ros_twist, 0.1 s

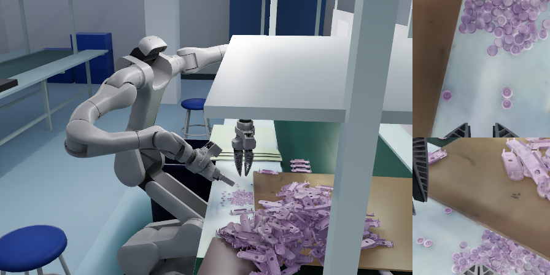R 237 -31 64, 43 63 -64, 83 -56 0, 0. L 230 111 51, 0 -1 -100, -82 -58 1, 18. Base. Camera 818 -1414 809, -42 84 -34, 89 45 0

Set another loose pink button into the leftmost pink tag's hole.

right_twist: {linear: {x: 0.000, y: 0.000, z: 0.000}, angular: {x: 0.00, y: 0.00, z: 0.00}}
right_gripper: {position: 0.000}
left_twist: {linear: {x: -0.028, y: -0.084, z: -0.063}, angular: {x: 0.00, y: -0.02, z: -0.05}}
left_gripper: {position: 0.019}
cmd_vel: {linear: {x: 0.000, y: 0.000}, angular: {z: 0.00}}
